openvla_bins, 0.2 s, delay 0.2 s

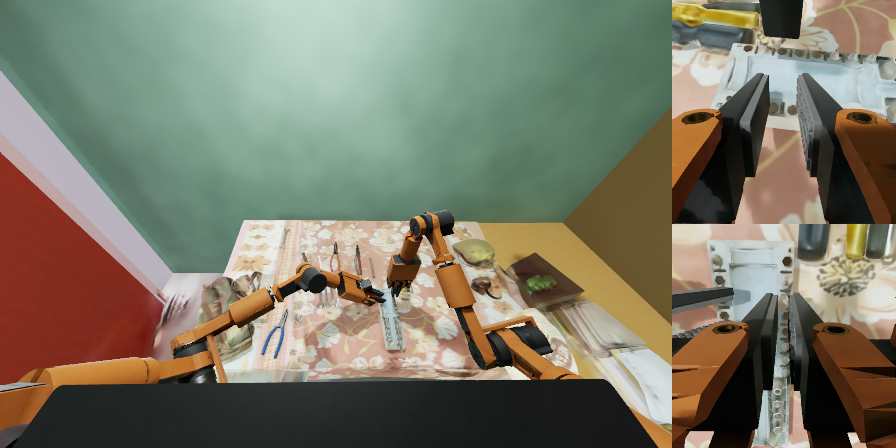R 208 241 805, 0 72 69, 100 -1 1, 6. L 159 262 816, 76 39 52, 14 68 -72, 16. Base. Camera 791, 0 -73 -69

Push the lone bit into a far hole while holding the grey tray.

129 129 128 128 128 128 0 128 128 128 128 128 128 58 128 128 128
